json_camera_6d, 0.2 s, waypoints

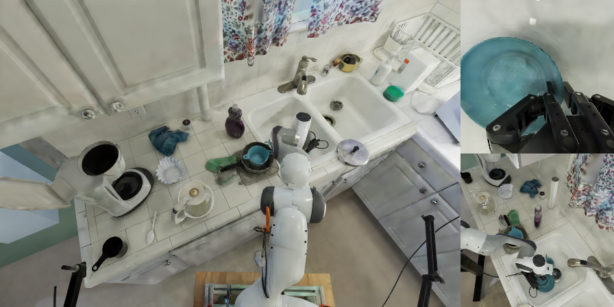R 354 -1 1356, 5 49 87, -82 52 -25, 15. Camera 1205, -1 -51 -86
{"arm": {"position": [0.354, -0.001, 1.356], "rotation": [0.575, 0.697, -0.428, -0.817, 0.520, -0.251], "gripper": 0.015}}

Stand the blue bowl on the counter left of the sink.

{"arm": {"position": [0.354, -0.003, 1.353], "rotation": [0.578, 0.695, -0.427, -0.815, 0.521, -0.255], "gripper": 0.000}}
